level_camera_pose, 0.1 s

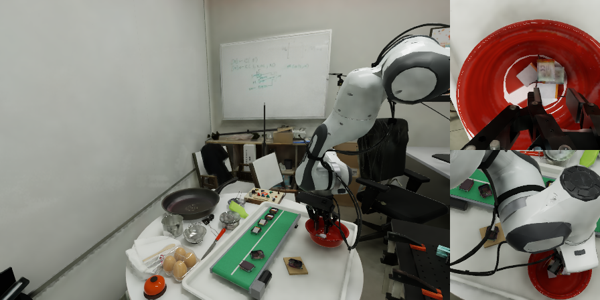R 380 557 822, 3 100 -2, -64 3 77, 35. Camera 604, -1 24 97, 100 4 0
R595639456503600498436503577035

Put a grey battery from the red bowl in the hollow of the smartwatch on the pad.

R596642455510599504436503577036
